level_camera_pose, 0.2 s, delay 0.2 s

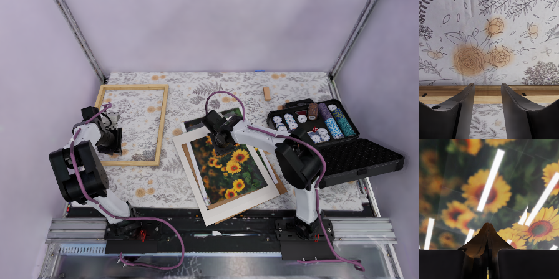R 28 910 468, -12 94 32, 94 0 34, 0. L -405 910 479, 1 94 34, 100 -1 -1, 32. Camera 954, -2 86 50, 100 2 0
R507728367488594532594500534000 L399728370501594534600499499032

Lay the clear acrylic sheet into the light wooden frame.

L393730370501594534600499499032
